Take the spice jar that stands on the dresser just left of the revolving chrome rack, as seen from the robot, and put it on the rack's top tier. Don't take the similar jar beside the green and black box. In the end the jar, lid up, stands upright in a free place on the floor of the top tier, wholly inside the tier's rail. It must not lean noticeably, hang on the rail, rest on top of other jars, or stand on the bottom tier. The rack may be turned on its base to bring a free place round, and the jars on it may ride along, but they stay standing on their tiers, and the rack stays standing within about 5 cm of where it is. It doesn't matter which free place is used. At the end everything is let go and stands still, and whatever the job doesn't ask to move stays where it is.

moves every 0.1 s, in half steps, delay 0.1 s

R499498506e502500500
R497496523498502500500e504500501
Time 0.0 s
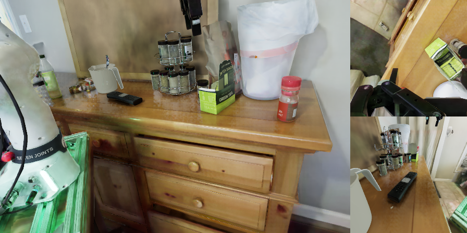C526 R513518401511599510486491599088e391439363

R495490550494502499500e511498504
R490482582492506500500e518496506
R485474612487508499500e527496510
R478466636485510497500e537494516
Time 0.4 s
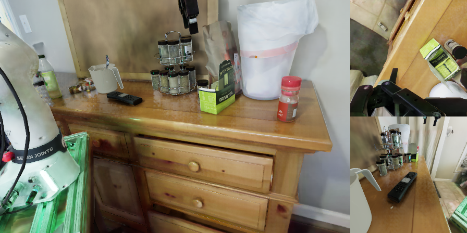C526 R512517409511599509487493599088e392439363

R467460653483512496500e542494521
R454456666482514494500e545494527
R442454677483514489500e546494531
R427452683485516487500e545496537
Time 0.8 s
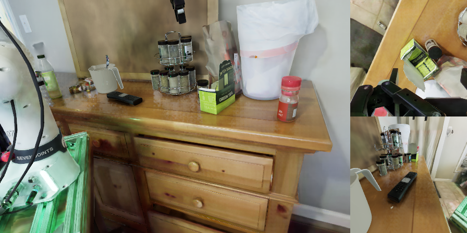C526 R504512433515599502491499600088e395439365

R414450682488516484500e544496539
R401450676492518483500e541498544
R394450666494518483500e537500545
R389452652498518482500e531500546
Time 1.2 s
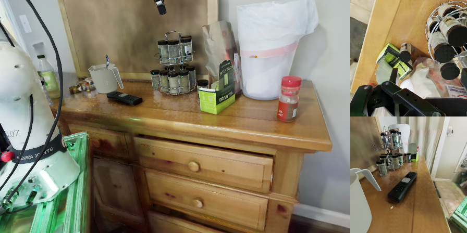C526 R489506461524597497498504600088e399438369

R391454636500516484500e527502545
R397460616503514485500e524502542
R411464594503514487500e519502537
R432470571504512489500e517502531
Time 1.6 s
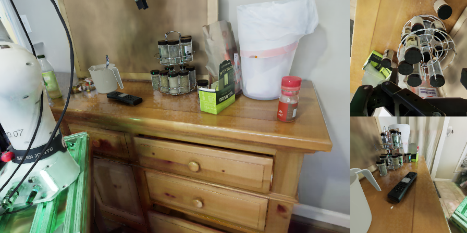C526 R470501482532595497504502600088e401438374

R457476547503510493500e514502526
R483484526499508496500e513502520
R499488513498506498500
R505490505
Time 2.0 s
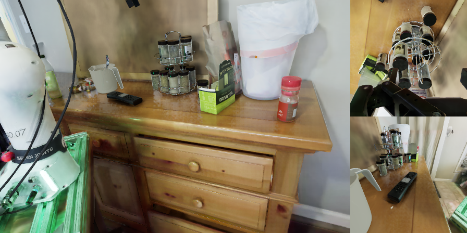C526 R462498489535594499507499600088e401439376

R507492503
R504492501
R504492501
R505492503
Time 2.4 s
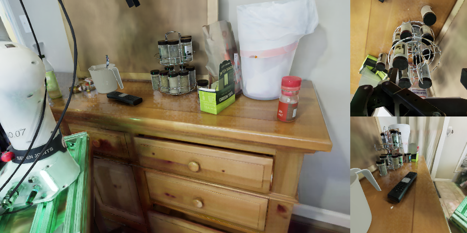C526 R462498489535594498508500600088e402439377

R503494503
hold
hold
hold
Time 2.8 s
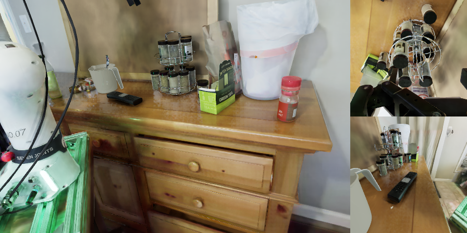C526 R463497490535593497509500600088e403439378

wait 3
R503516503500502500500e503500503
R515558519500510502500e519504522
R525620539502522502500e540508550
R534690558503532503500e561518580
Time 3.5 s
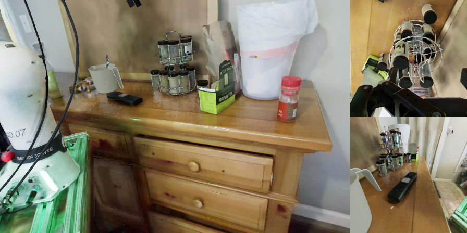C526 R463500490535594495512501599088e404439380

R530746569503536505500e577528603
R520694553503526505500e559524581
R510700543503528505500e557532581
R499692533505528503500e552536574
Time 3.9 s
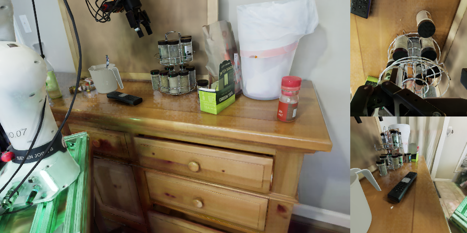C526 R468531498531594489529502596088e414443393

R491686523507528503500e546536567
R487652513507522503500e534530552
R488592509504512501500e519518529
R493538506506506499500
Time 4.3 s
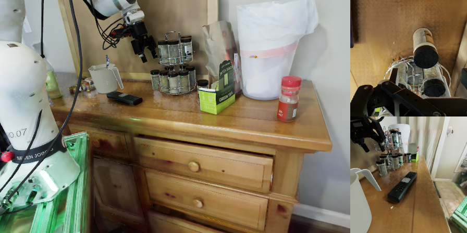C526 R467557501528595485542503591088e421448403

R495506503506502499500
R495494503506500499500
R495494503506498499500
R495494503506498499500
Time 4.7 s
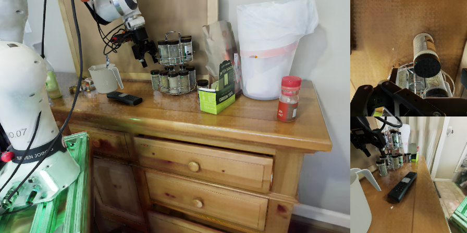C526 R467560501527595484544502590088e423449405

R494496499
R495498495
R494500493
R496502493
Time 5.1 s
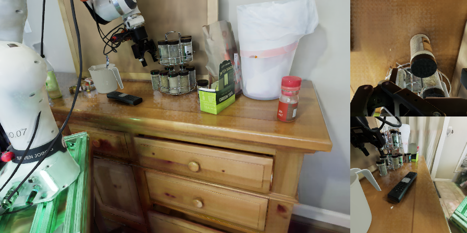C526 R467559502528595487543500590088e422449404

R499502494
R501502496
hold
hold
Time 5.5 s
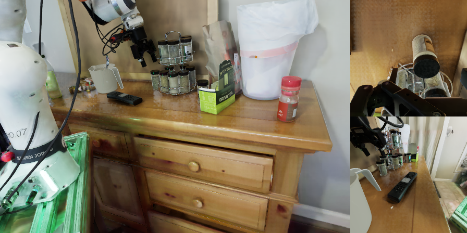C526 R466560501528595487543500590088e422448404

hold
hold
hold
R506516499500500500475
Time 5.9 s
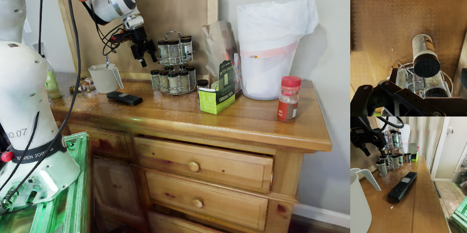C526 R466560501528595487543500590088e422448404

R512530497500500500475
R517542494500500500478
R518546496498500500488
R518546498
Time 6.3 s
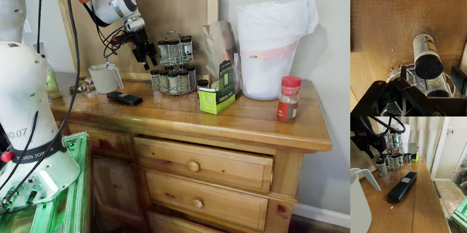C526 R468562500528595487543500590064e422449404

R515538503
R513532503
R513528503
R513526503
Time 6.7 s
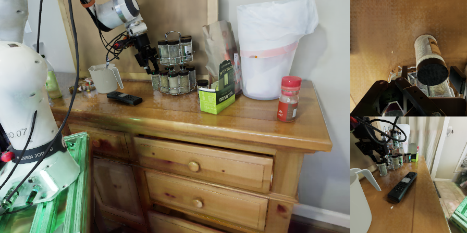C526 R469567499527595486543501590062e423450405

R513528503
R513526503
R511522504
R510516506
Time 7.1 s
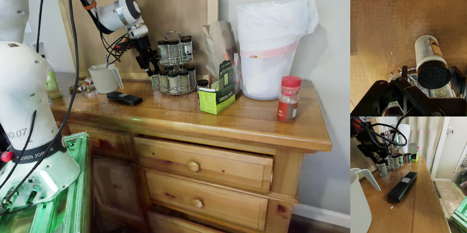C526 R470569499528595486543501590062e424450406

R510512506500500500495
R508510506500500500495
R508510506500500500494
R507508505
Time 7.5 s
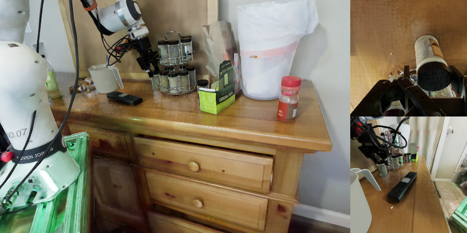C526 R470570499528595486543500590057e424451406

R505504505
R503502505
R499498506500500500460
R499498504500500500460
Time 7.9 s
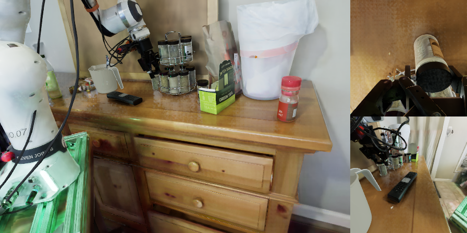C526 R471572499528595486543500590053e425451407

R498498502500500500460
R498500500500500500460
R500500498500500500460
R500500498500500500460
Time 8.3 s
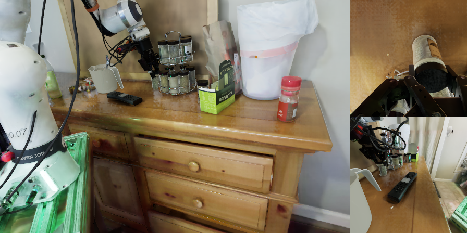C526 R471571500528595487543500590044e425451407

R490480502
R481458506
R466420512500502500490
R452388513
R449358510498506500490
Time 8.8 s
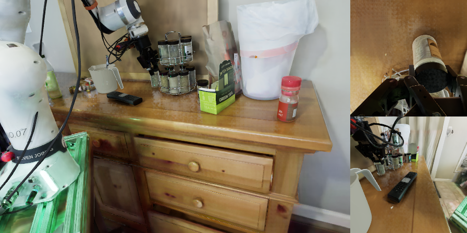C526 R469567502529595488542499591044e424451406

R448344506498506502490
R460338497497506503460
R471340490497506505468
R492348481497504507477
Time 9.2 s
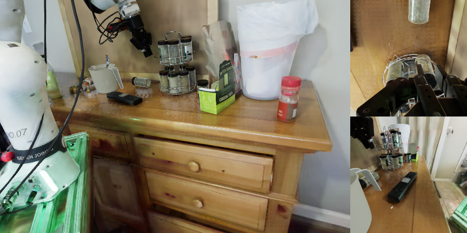C526 R465545505530594487546497589018e420447402

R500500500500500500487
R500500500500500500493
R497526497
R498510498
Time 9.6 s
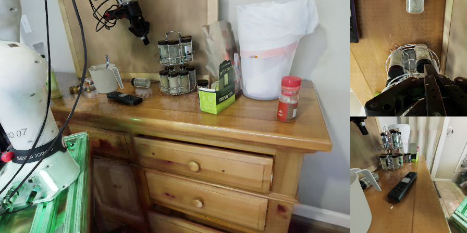C526 R465536505530594486548497588000e418446400

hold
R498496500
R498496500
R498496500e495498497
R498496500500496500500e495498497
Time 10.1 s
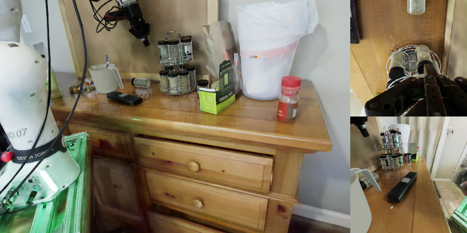C526 R465536505530594486548497588000e418446400

R496498499498490500500e495498497
R494500499497484503500e495498497
R493502497495478503500e495498497
R495506497491472506500e497498497
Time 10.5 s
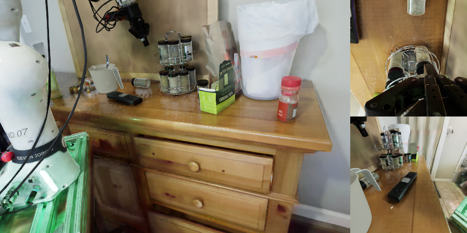C526 R464536506531594487545498589000e418446401

R493508495489466507500e497498497
R493512495488460509500e498498498
R489516496488456509500e498498498
R487520497486450511500e498500498
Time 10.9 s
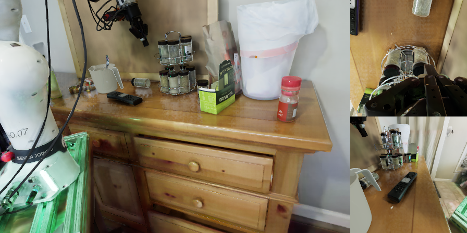C526 R464536506531594487532503595000e417446401

R485524495484448512500e498500500
R485526495483444514500e498500500
R483526496483440514500e500500500
R481528496481436517500e500500500
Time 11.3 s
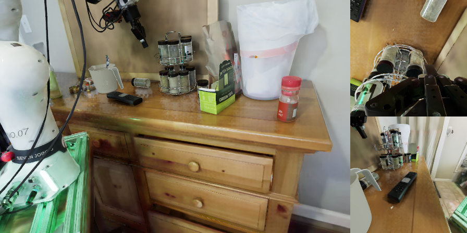C526 R463538506531594488507511599000e417446401

R479528497481434517500e500500502
R477530497480432519500e500500502
R475530498480430519500e498500502
R475532498480428519500e498500502
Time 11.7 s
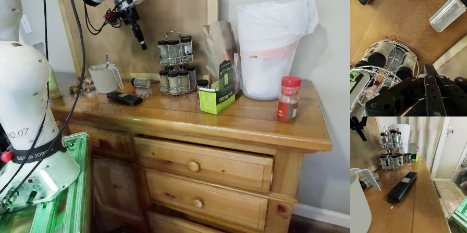C526 R461541507530595488474520595000e417446401

R475532498480426519500e498500502
R477532497480424519500e498500500
R477530497480424519500e500500500
R476530495480422519500e500500500
